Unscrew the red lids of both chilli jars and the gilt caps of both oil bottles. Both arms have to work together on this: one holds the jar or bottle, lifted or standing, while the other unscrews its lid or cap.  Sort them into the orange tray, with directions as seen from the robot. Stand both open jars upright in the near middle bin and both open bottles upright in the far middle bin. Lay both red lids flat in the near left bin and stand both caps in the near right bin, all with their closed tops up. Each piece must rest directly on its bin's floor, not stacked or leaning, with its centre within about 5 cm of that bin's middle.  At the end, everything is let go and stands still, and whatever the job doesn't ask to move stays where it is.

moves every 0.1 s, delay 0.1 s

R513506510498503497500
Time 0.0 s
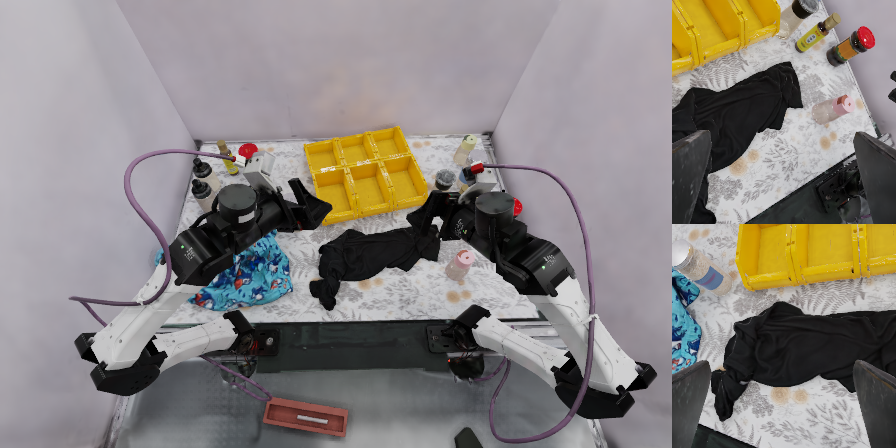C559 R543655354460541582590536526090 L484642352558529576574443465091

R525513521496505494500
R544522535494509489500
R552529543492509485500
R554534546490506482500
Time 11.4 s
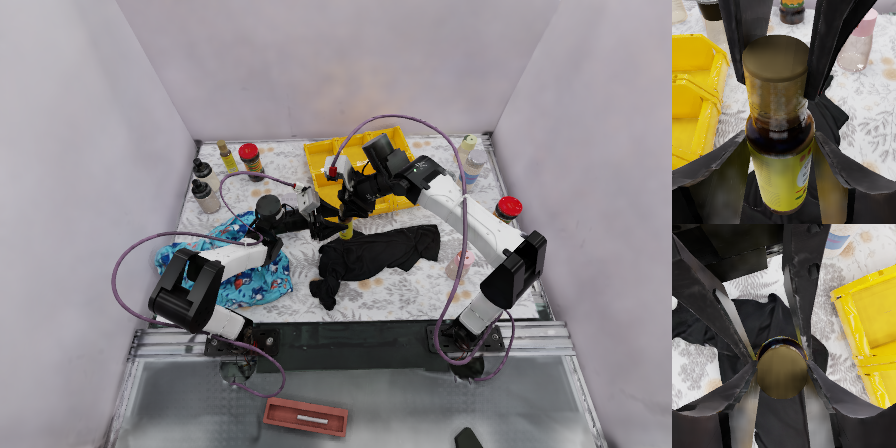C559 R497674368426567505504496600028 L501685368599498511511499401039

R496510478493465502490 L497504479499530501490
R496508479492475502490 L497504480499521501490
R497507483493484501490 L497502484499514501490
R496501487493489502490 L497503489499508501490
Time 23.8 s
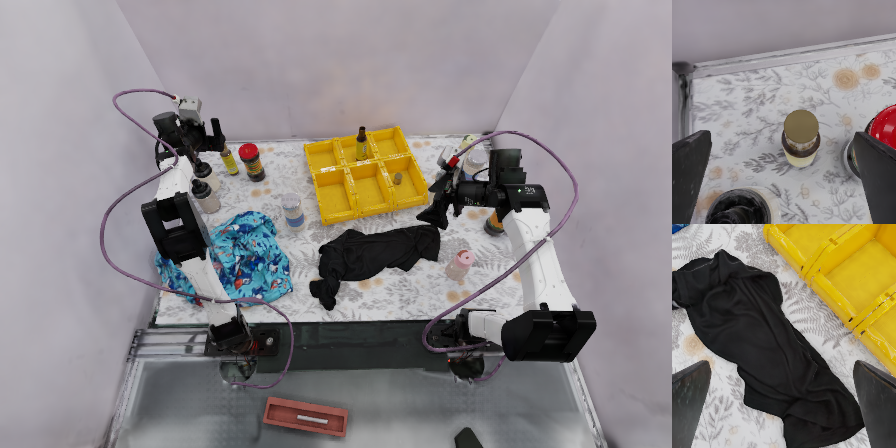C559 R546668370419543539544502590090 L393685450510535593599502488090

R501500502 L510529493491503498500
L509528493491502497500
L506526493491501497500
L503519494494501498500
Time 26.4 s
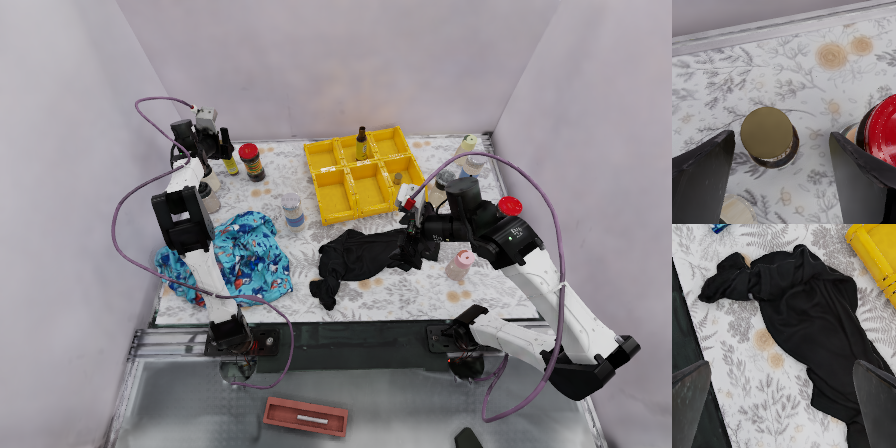C559 R526667343422554530535498594090 L398701454516544589599499483055

R506513499496505497500 L494497507502497501491
R504511497497503498500 L495499506501498500460
R503511496497502498500 L497501503500498500460
R502509496497501499500 L498502502500499500462
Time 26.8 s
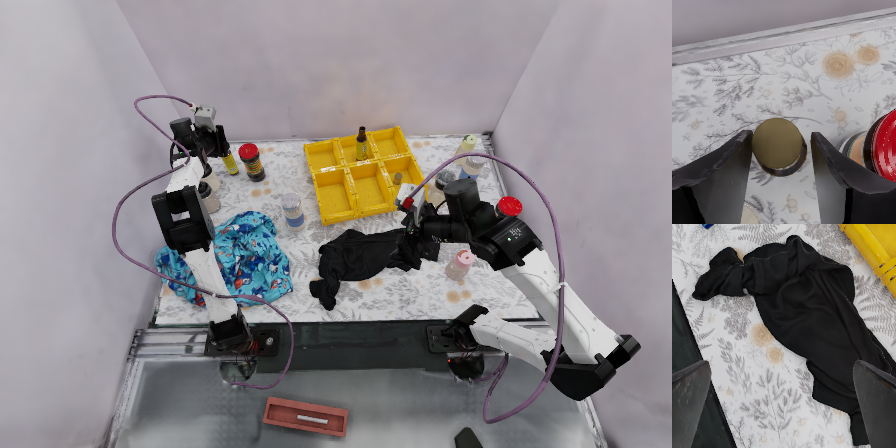C559 R527669344424556533539499592090 L397700456514542590599500485027

R501506497 L500502500500500500473
R500503499 L499502500500500500473
L500502500500500500473
L500502500
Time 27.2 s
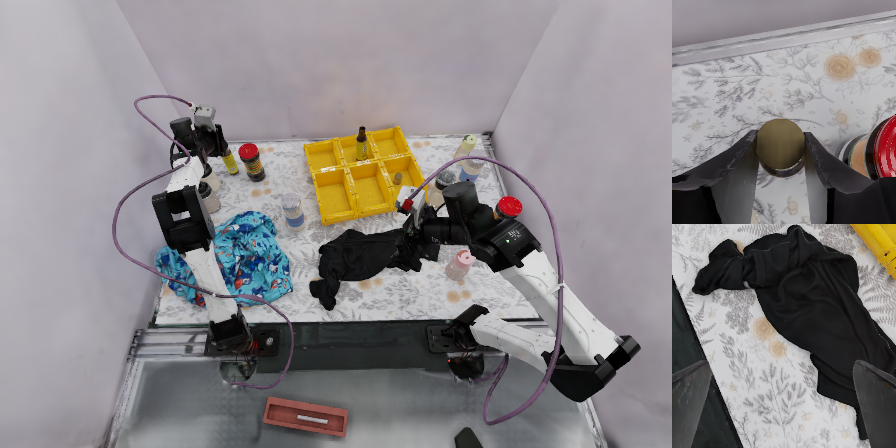C559 R528671344425557532540500592090 L397700456513542590599500485027

L501502499
L500502499
L500502499
L500502499
L501502499
L501502499
L500502499
L500502499
L501502499
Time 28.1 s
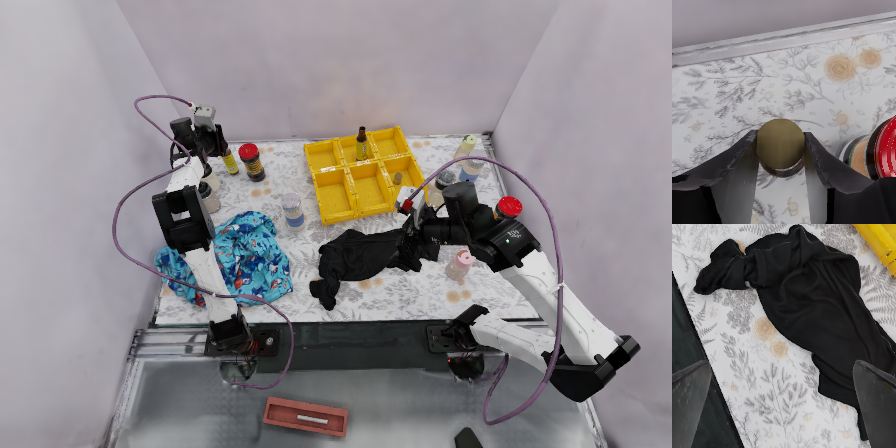C559 R527671343424557532539501592090 L397700456513541590599500485027

L501502499
L501502499
L500502498
L500502498
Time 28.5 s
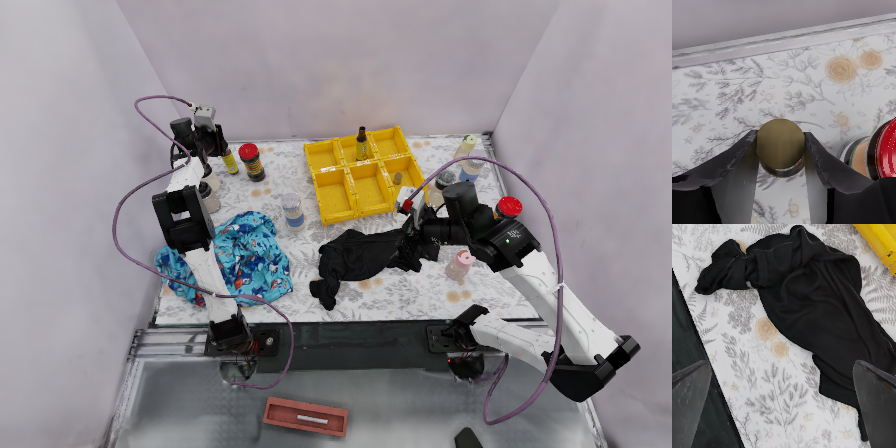C559 R527671343424557532539501592090 L397700456513541590599500486027

L500502498
L501502498
L501502498
L501484498
L501467498
L501438498
L501411500
L501393497504500502490
L502393490505500502490
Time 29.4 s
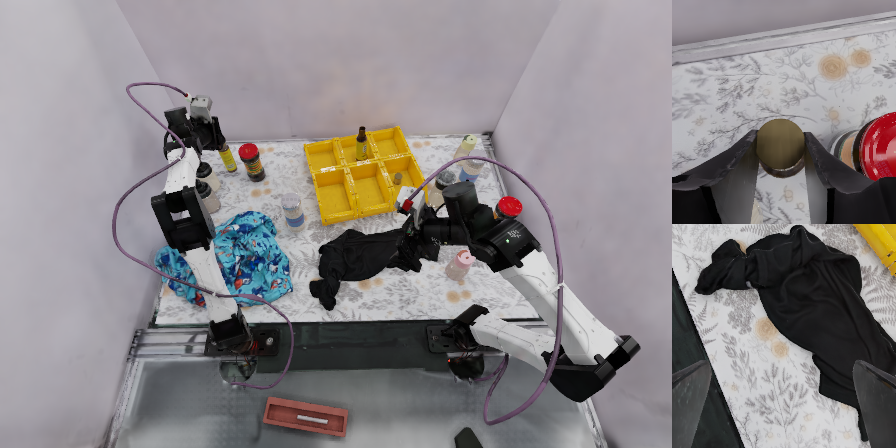C559 R527671343424557532539501592090 L397684457514544589599499486027

L506422473
L508451462
L510472455496501499490
L510463451
